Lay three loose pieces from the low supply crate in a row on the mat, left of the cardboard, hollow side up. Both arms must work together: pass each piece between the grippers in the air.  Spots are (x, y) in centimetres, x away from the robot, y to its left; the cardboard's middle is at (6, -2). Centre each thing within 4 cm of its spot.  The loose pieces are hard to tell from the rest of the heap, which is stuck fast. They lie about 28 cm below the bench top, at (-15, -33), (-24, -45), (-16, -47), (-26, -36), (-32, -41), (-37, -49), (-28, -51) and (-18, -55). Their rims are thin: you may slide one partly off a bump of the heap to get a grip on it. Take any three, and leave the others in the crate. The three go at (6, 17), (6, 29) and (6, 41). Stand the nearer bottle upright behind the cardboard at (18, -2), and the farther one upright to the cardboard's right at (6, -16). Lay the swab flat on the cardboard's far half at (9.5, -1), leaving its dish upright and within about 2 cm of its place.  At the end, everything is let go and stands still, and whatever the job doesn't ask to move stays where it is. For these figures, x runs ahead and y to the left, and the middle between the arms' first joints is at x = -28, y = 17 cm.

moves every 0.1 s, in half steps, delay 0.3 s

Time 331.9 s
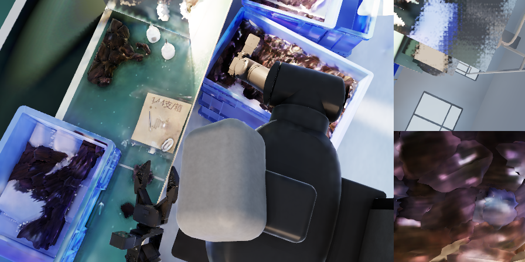C577 R554845399520591536588500452057e564717326 L477721279519479596587459474074e512709148

R500500500500500500490
R500500500500500500490
R500500500500500500490
R500500500500500500495
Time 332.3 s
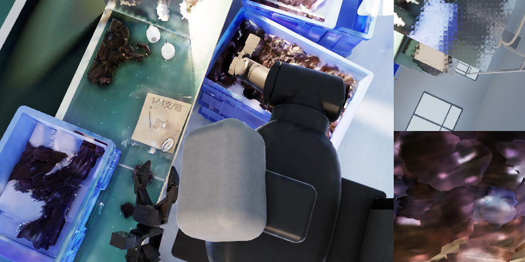C577 R554845399520591536588500452045e564717326 L477721279519479596587459474074e512709148

R500500500500500500495
R500500500500500500495
R500500500500500500505
hold
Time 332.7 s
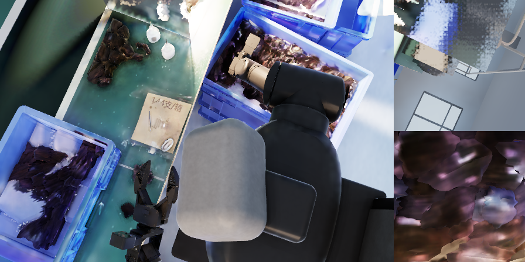C577 R554845399520591536588500452044e564717326 L477721279519479596587459474074e512709148

hold
R500500500500500500490
hold
hold
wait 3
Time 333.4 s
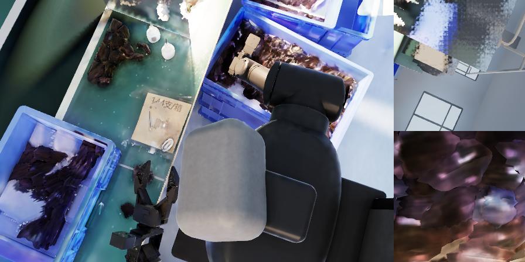C577 R554845399520591536588500452044e564717326 L477721279519479596587459474074e512709148

R500498500
R499488498
R499482498
R498458495498496505490
R499436492494496507490
R501414487494492511490
R495404478491488515490
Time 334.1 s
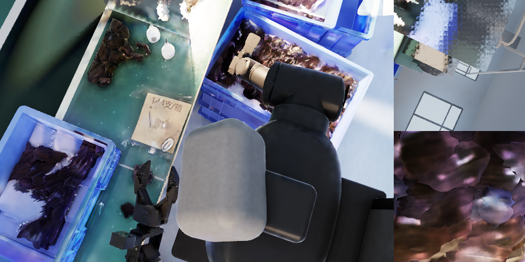C577 R553842398519592535588500452044e569717324 L477721279519479596587459474074e512709148

R497404462486486519490
R493408455485484522490
R494410450484482524490e590440491
R491414445483482525490e582436497
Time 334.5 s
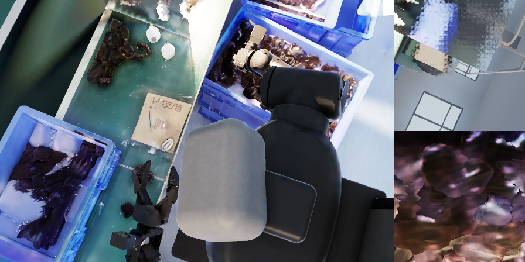C577 R551825393507596529590506458044e587712318 L477721279519479596587459474074e512709148

R496414447484480522490
R491416445484480524490
R492416447484480524490
R492416447482480523490
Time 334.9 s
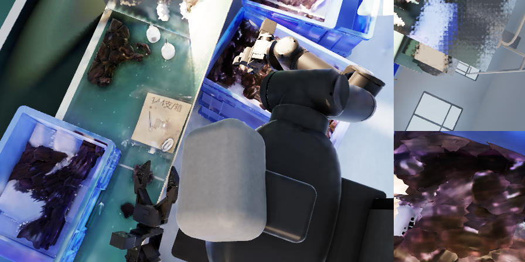C577 R548807381486598515593518468044e604701315 L477721279519479596587459474074e512709148

R492416447482482523490
R490416448484482524490
R491418445483482525490
R489418446482480523490
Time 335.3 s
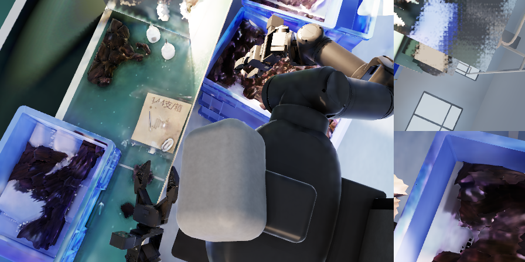C577 R544790368466594498592533477044e614690315 L477721279519479596587459474074e512709148

R482424444484482522490
R474430441482482523490
R458436433482482523490e505476526
R447444434482482523490
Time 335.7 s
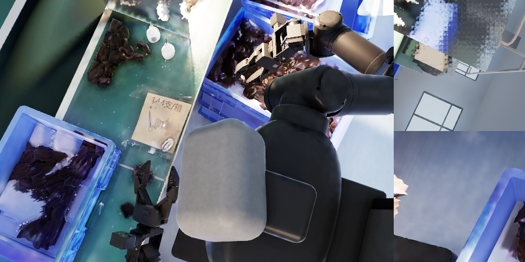C577 R540772355450584480586548484044e619681317 L477721279519479596587459474074e512709148

R449456433485482520490
R453466448488486516490
R451466452488488518490
R467478469494492511490
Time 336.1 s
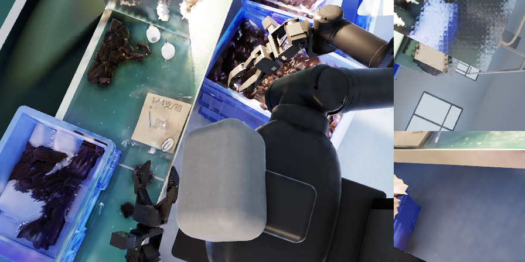C577 R531759342440571463579560487044e619678321 L477721279519479596587459474074e512709148

R469478468493490510490
R458470459489488514490
R451464452488488518490
R469478468494492511490
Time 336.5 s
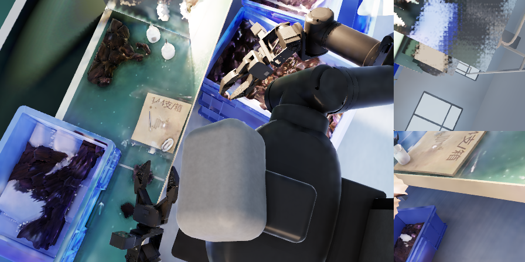C577 R523754334436561454573567487044e618679324 L477721279519479596587459474074e512709148

R468476466494490511490e489502520
R457468458489488516490e483506527
R454466450488486516490
R470478467493492510490
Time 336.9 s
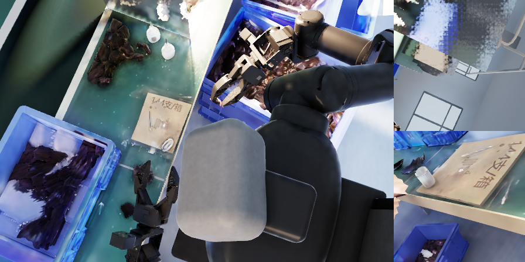C577 R516748326434552446568573487044e615682326 L477721279519479596587459474074e512709148

R469478468493492510490
R460470459489490516490
R452464451488486518490
R469478470493492510490
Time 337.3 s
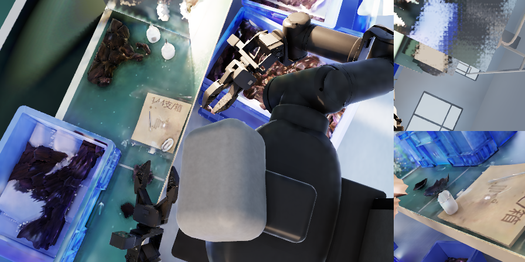C577 R509743318434542438562577486044e612684330 L477721279519479596587459474074e512709148

R467476471494492511490
R460470459489490516490
R452464451488486516490
R469476470493490510490e475510522
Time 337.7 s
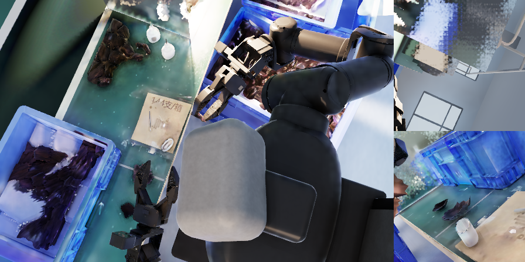C577 R501737311434531431555582485044e608688333 L477721279519479596587459474074e512709148

R468474472494492511490
R461470460491490515490
R457464456489488516490
R470476472493492510490e470514517
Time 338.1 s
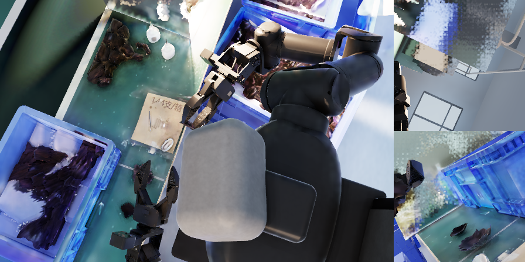C577 R493731303437520425548586482044e602693336 L477721279519479596587459474074e512709148

R463470466492492512490
R451462452490488517490
R456464458491488515490
R470476472495492509490
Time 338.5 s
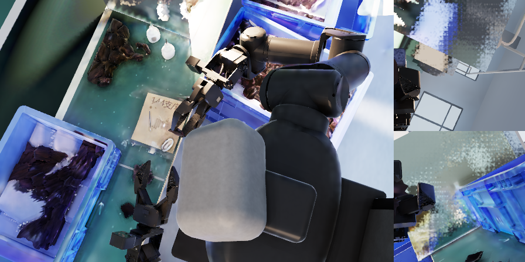C577 R486725296440509420542588479044e595697339 L477721279519479596587459474074e512709148

R486488489498496505490
R497496497
hold
hold
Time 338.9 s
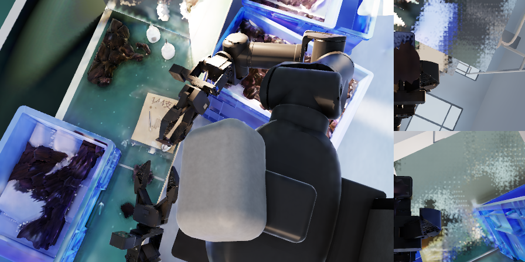C577 R479719289445500417536590477044e587702340 L477721279519479596587459474074e512709148

hold
L499498513
L501494528
L505488541
L507486545
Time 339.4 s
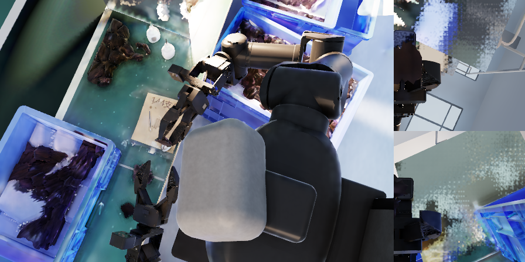C577 R479719289445500416535591476044e586702340 L477721279519479596587459474074e512709149

L507484541
L504490524
L504492520
L504494520
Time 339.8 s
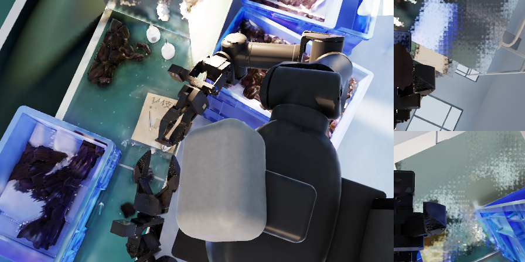C577 R479719289445500416535591477044e586702340 L478719287519480596587459474074e511712153

L506494519
L505494517
L505496515
L505496515
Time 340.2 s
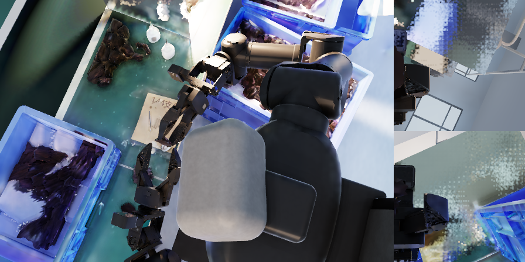C577 R479719289445500416535591477044e586702340 L478718291519480596587459474074e510714156

L505496515
L504496514
L501498508
hold
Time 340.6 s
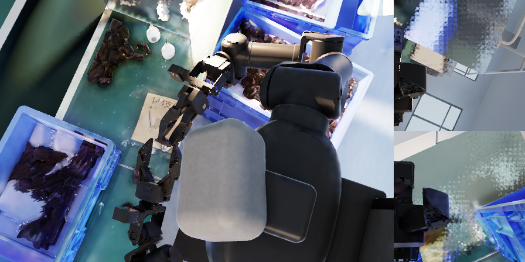C577 R479719289445500416535591477044e586702340 L479717294519479596587459474074e510715158

L500500500500500500495
L502502499500500500495
L502502499500500500490
L500502500500500500490
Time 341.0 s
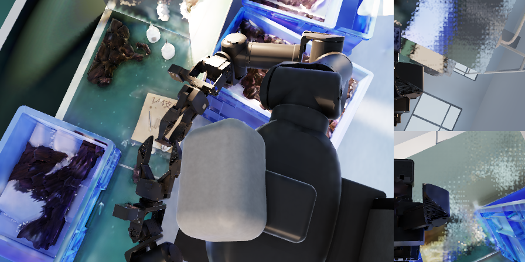C577 R479719289445500416535591477044e586702340 L479717296519479596587459474073e510715159

L500502500500500500490
L502500499500500500490
L502498499500500500490
L500500500500500500490
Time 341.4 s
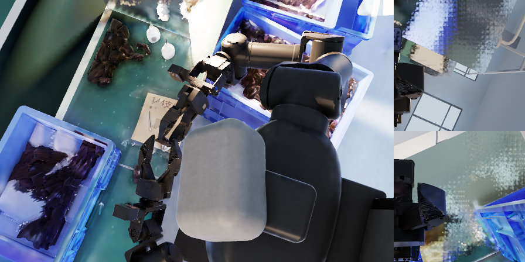C577 R479719289445500416535591477044e586702340 L479717296519479596587459474063e510715159

L500500500500500500490
L500500500500500500490
L500500500500500500490
L500500500500500500495
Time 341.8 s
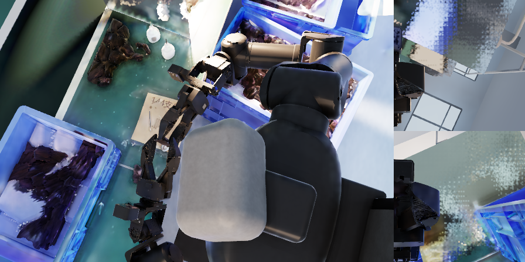C577 R479719289445500416535591477044e586702340 L480717296519479596587459474051e510715159

L500500500500500500495
L500500500500500500495
L500500500500500500505
hold
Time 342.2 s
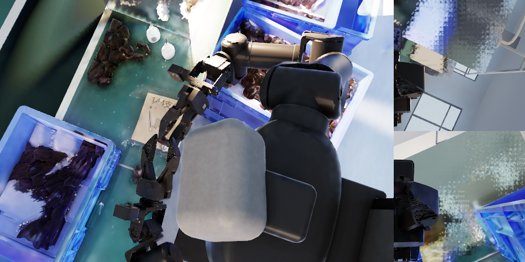C577 R479719289445500416535591477044e586702340 L480717296519479596587459474050e510715159

hold
R500500500500500500520
R500500500500500500520
R500500500500500500516
R500500500500500500506
hold
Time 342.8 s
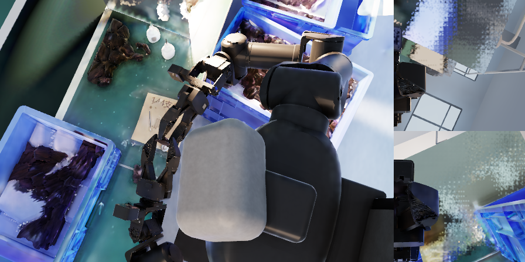C577 R479719289445500416535591477051e586702340 L480717296519479596587459474050e510715159

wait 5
R506500508
R510500518
R518502536506502499500 L499502492
R525502548513502499500 L496504482
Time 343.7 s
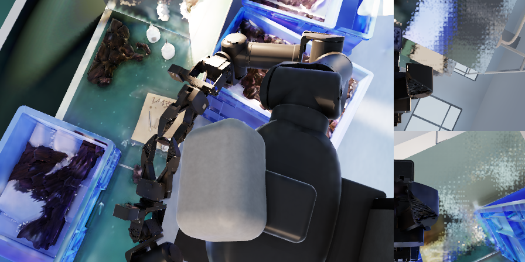C577 R479718289445499416535591477062e586702340 L480717296519479596587459474050e510715159

R523498549517502499500 L486514463494496501500
R519498544522502499500e527456527 L479520446487492501500
R516498537522504501500e527458523 L473526438483488501500
R515500530522502499500 L470528437479484503500
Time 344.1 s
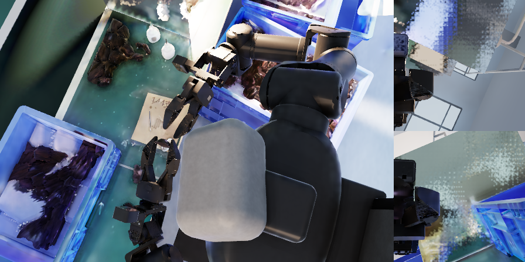C577 R483719296445505417535592482062e589698343 L479718293519480596587459474050e510714157

R512500523517502499500 L478524449481488502500
R510498524517502499500 L479522448481488502500
R512498527520502500500 L473526442479484503500
R511498526518502501500 L477524447481486502500
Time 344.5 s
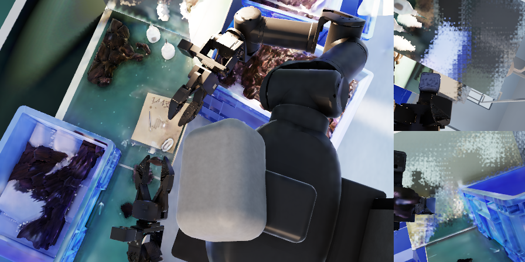C577 R485718303443517419534594495062e594691347 L474723282510492599590457488050e512707146

R510500524518502501500 L476524449479486503500
R511500526520502500500 L473526442477484501500
R509498525517502499500 L477524447481488502500e512458467
R509498526517502499500 L478524449479488503500e514460472
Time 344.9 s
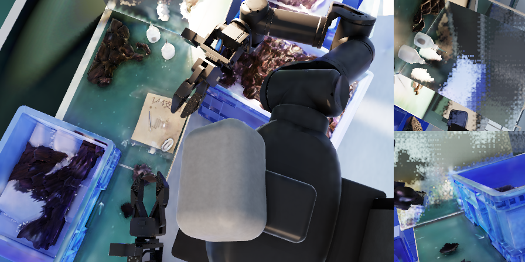C577 R487718308442527423534594507062e597688347 L468728271499506600591458503050e513698136

R512498527520502500500 L471528443477484501500
R510498524518502501500 L478522449481486502500
R510498524518502501500 L477524447479486503500
R509500526520502500500 L474526441477484501500
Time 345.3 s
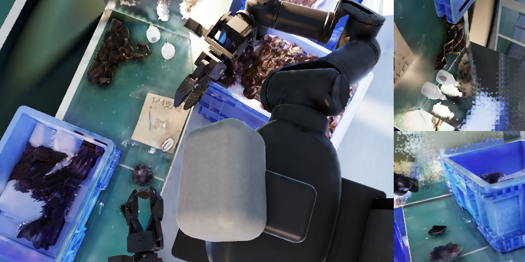C577 R489718313441537428534592519062e600685347 L463734260489522597590461519050e514689129

R509500525515500500500e512482501 L478522449481488502500
R509502525515500500500e510484502 L478522451481488502500
R510504528520502500500 L473528442477484501500
R509502525518502501500 L476522449481486502500
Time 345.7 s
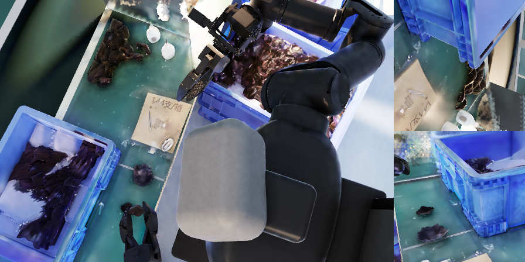C577 R491718319440546434534589530062e602683346 L457739249478536591587466535050e515680124

R508506527518502501500 L476522449481486502500
R505510533520502500500 L473526442477484503500
R503508527518502501500 L476520449481486502500
R503508527518502501500 L476520449481486502500
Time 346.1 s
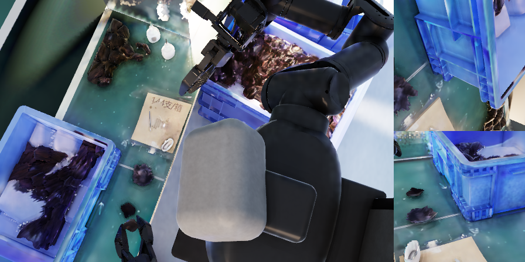C577 R493719324439553441534584541062e604682345 L452745238468548582583473548050e517674122

R503510531520502500500e506492499 L471524443479484503500
R502508530518502501500e505490502 L476522449481486502500
R503512531520500500500 L474526455481486502500
R503516538522502501500 L468532453479484503500
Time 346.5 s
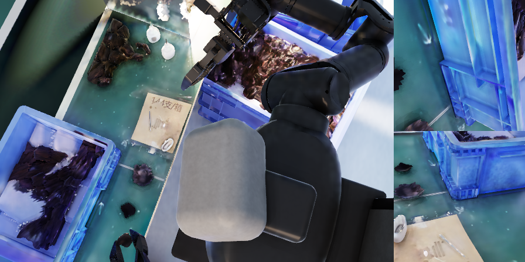C577 R493721330438561450535578552062e604682344 L447750227459559569578483561050e519672121

R500508526514502503500 L478522470486490502500
R501506528516502502500 L479530492489494500500
R502514540524502500500e505496496 L470546500487492501500
R502516545527502501500e507496495 L470552511489494500500
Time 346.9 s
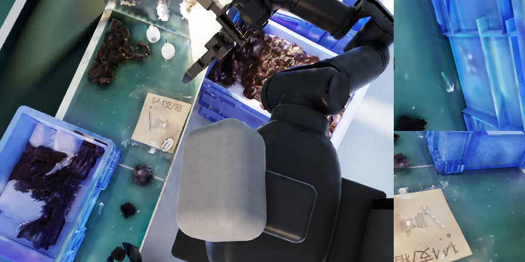C577 R494724337438567460536570562062e605682343 L441756217451567555571493570050e518672121

R506516543526502500500 L477552523495496498500
R504516544526502500500 L484542518e489548525
R502514545527502501500 L490530511498498501500
R501514543526502504500 L495518504
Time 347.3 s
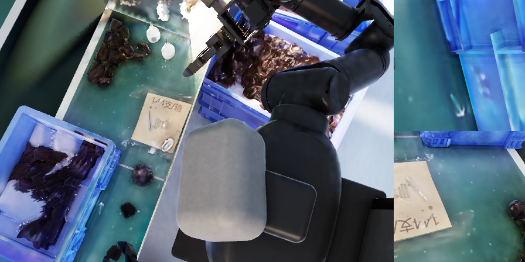C577 R495728346437573473536559572062e606683341 L435765217448571548567499574050e512678124

R499514542526502504500e512500482 L499510503
R499512542527502501500e516490486 L498506501
R508518538527500497500
R504520540524502500500 L498500501500500500520
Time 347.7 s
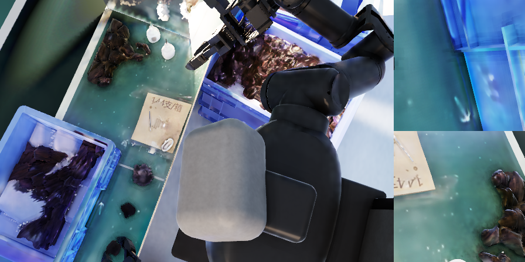C577 R495732356436576489538544582062e606687337 L434770219448572546566500575050e510685127

R500520539525502502500 L499500498500500500520
R494522535525502502500e512502477 L499500498500500500516
R489526531525502502500e512496482 L499500498500500500506
R489542520522500499500 L504488494
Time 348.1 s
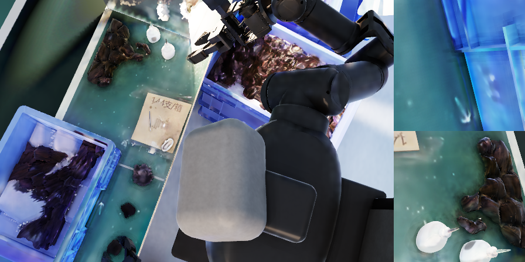C577 R496736366436577506539526588062e608688334 L434771219448572546566500575058e510685127

R483546512519500498500 L510474489
R484538503513500499500 L515460489
R488526499506500499500 L514460487
R492518501504500500500 L513464490
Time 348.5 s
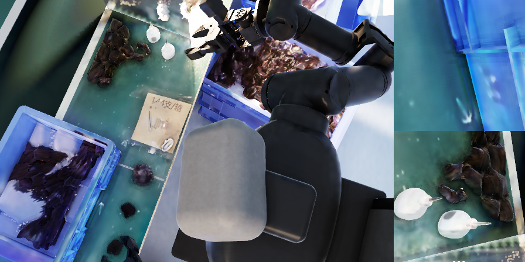C577 R494742374436573522541509591062e609689330 L434769218448572546566500575069e511683126

R493514503 L511470491
R494512501503500501500 L510476493
R496506502 L507484495
R497508499502498499500 L505488498
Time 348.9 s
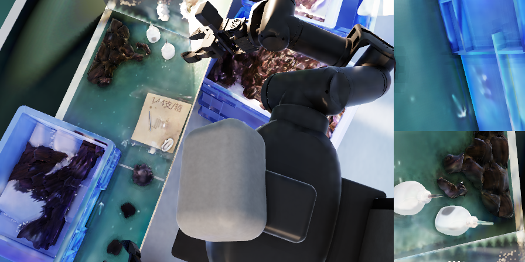C577 R491747375436572526541504591062e608690329 L437762216448572546566500575069e513677123

R498508501 L505488498
R497510499 L505488498
R496508502502500499500 L505488498
R495506502 L506488499
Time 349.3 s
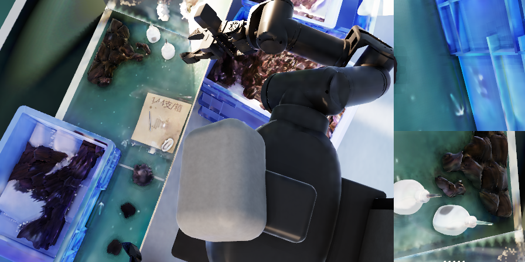C577 R490748375435571527541502591062e608691329 L438759215448572546566500575069e514674122

R495506502503500501500 L506490499
R496504502 L506492499
R499504498 L504496500
L503498501
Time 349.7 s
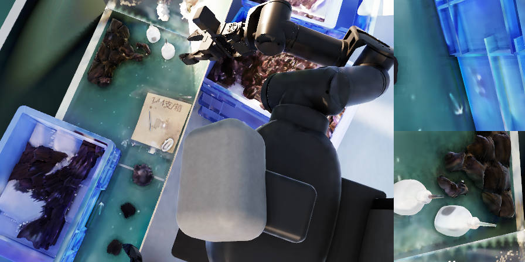C577 R490749375436571528541501591062e608691329 L439757214448572546566500575069e516673121

hold
hold
hold
hold
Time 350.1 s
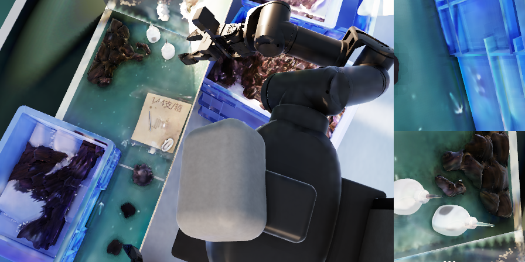C577 R489750376435571529541501591062e607692330 L439757214448572546566500575069e516672121

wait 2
R493510503
R484520507
R467536514
R458544518
R466534513
R470526511
R473526512
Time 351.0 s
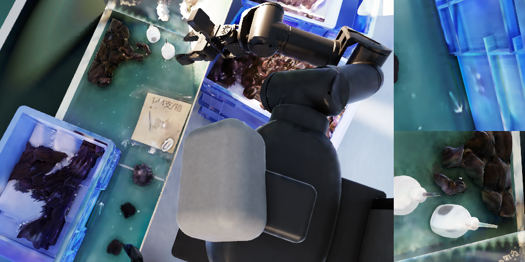C577 R485755378435571529541501591062e604694332 L439757214448572546566500575069e517672121

R476524510
R485512505
R487508506
R485510506
